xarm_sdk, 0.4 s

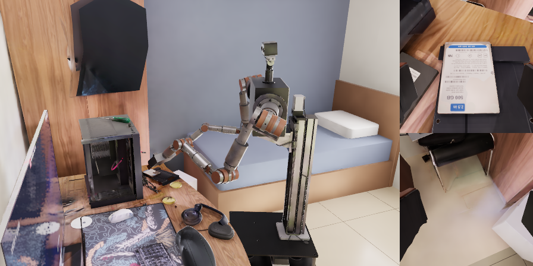R 660 -452 -55, 74 2 -67, 1 -100 -2, 72. L 734 76 79, 55 -49 -67, -66 -75 0, 72. Base. Camera 367 1987 988, 5 -94 -34, -100 -5 0
right.set_servo_cartesian([659.9, -452.0, -55.4, -178.5, -48.1, -0.5])
right.set_gripper_position(850)
left.set_servo_cartesian([733.6, 75.9, 79.4, 179.6, -47.7, -40.9])
left.set_gripper_position(850)
base.move(0.0, 0.0, 0.0)

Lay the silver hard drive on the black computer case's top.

right.set_servo_cartesian([659.9, -452.2, -55.5, -178.5, -48.1, -0.6])
left.set_servo_cartesian([752.0, 58.1, 55.4, 188.6, -47.6, -46.8])
left.set_gripper_position(849)
